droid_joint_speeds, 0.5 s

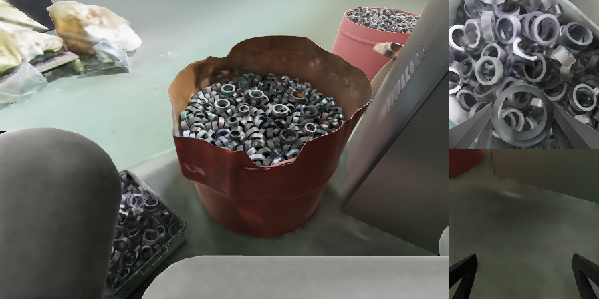R joints 30 23 29 -38 30 -54 -47, 194 -473 83, 92 -13 -37, -12 -99 5, 89. L joints -18 81 -55 -96 77 12 6, 384 428 227, 45 1 -89, 1 -100 -1, 52. Torso joints 118. Base. Camera 64 59 851, 69 0 -72, 0 -100 0

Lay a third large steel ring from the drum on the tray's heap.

[0.00, 0.00, 0.00, 0.00, 0.00, 0.00, 0.00, 0.01, 0.14, -0.22, 0.09, 0.25, -0.01, -0.09, 0.02, 0.58, 0.000, 0.000, 0.000, 0.000]
